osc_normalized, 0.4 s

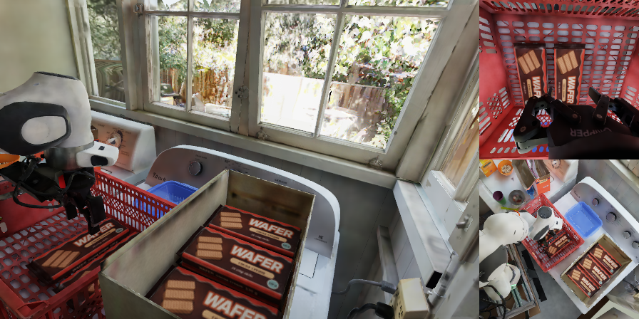R 348 169 78, -1 1 -100, -24 97 1, 88. Camera 240 -392 482, 70 60 -38, 68 -73 11

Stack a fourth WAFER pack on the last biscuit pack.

[-0.001, 0.002, -0.100, 0.004, -0.001, 0.000, -1.00]
